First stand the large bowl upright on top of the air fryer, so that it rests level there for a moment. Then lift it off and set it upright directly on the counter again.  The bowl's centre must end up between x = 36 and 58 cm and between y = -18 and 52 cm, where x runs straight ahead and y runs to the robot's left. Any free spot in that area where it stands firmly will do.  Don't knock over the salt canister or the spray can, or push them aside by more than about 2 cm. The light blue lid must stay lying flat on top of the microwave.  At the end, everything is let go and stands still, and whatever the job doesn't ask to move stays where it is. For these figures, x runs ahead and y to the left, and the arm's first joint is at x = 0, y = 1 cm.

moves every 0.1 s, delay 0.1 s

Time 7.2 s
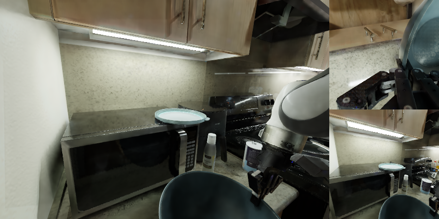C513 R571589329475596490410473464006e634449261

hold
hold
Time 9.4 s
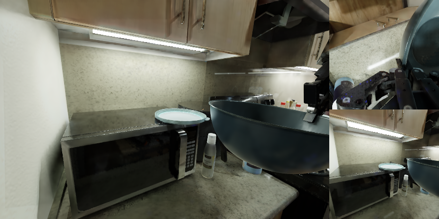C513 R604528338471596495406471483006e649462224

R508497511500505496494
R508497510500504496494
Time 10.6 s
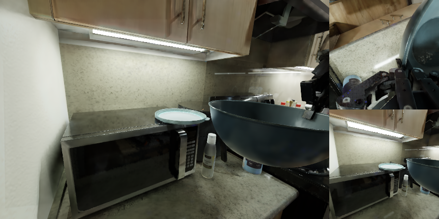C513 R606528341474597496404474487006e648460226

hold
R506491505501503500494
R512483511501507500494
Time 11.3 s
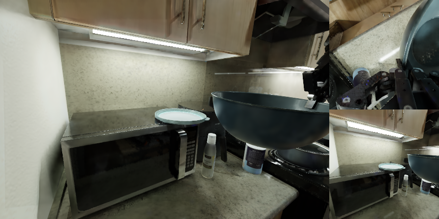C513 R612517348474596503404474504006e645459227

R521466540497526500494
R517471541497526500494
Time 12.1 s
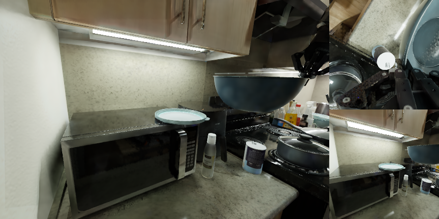C513 R618504369479597512415475546006e638452241

R480498544501510503494
R477500543502510503494
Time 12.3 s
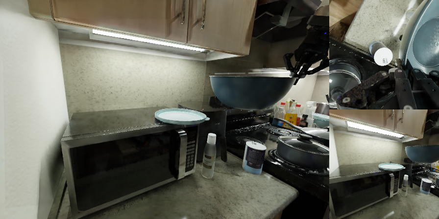C513 R615504375479597514418475551006e637451246

R474500544502512503494
R470500547503513503494
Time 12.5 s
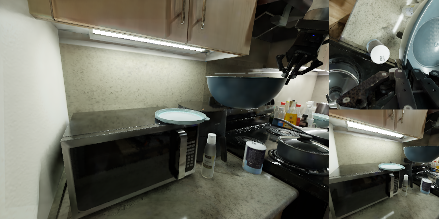C513 R612504379480597515420475555006e635450250

R474500539503511503494
R473500541502510504494
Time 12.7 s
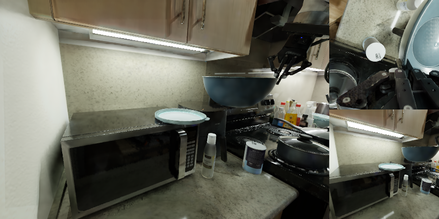C513 R608504385481597517424475560006e634450254

R473501543502510504494
R470501547503511504494
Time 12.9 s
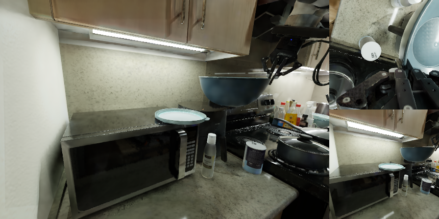C513 R605505389481597518427474563006e633449258

R474501541503508503494
R475502543502506503494
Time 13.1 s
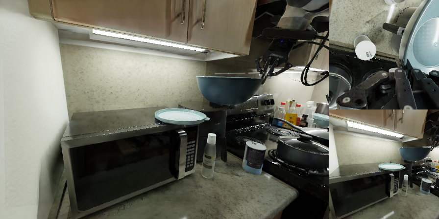C513 R601505394482596520430473566006e632449262

R476502545502504503494
R475502551502503503494
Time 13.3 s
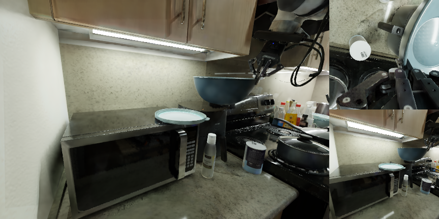C513 R598506398482596520432473568006e630449266

R479502542502502502494
R479507541
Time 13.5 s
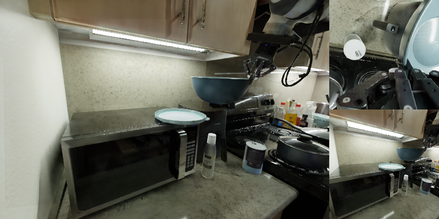C513 R595506404482596521433472569006e629450272

R480509538
R481510536
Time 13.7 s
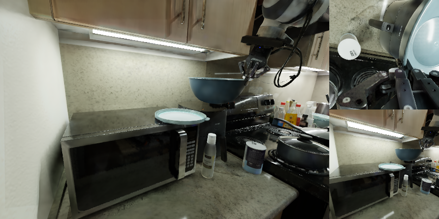C513 R593507408482596520433472569006e628450276

R484508530
R487510525
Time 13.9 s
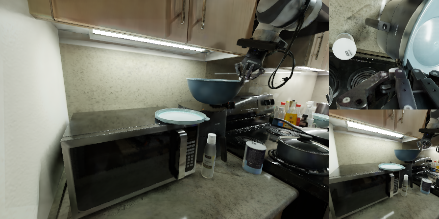C513 R592509412481596520433473569006e627451280

R489511520
R490511516
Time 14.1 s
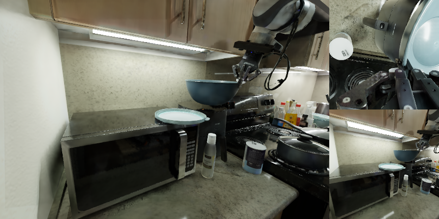C513 R591511414481596520433473569006e627452282

R491510514
R491509513
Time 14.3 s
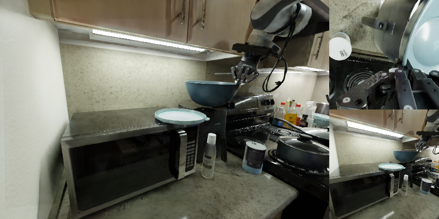C513 R590513415481596520433473569006e627452283

R492506511
R492507510
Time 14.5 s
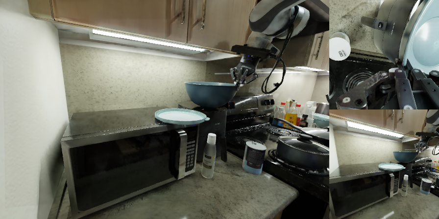C513 R590514416482596520433473569006e626452284

R493507509
R493509508
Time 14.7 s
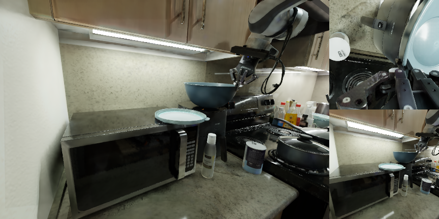C513 R590514416482596520433473569006e626452285

R493507507
R493506506
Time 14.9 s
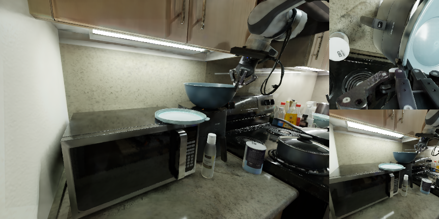C513 R590515417482596520433473569006e626452285

R494504505
R494503505
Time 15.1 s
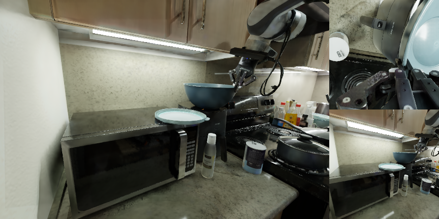C513 R590516417482596520433473569006e626452285

R494503504
R494503504
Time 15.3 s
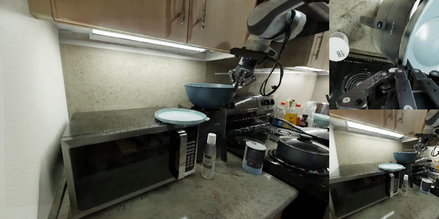C513 R589516417481596521433472569006e626452285

R495503503
R497503501
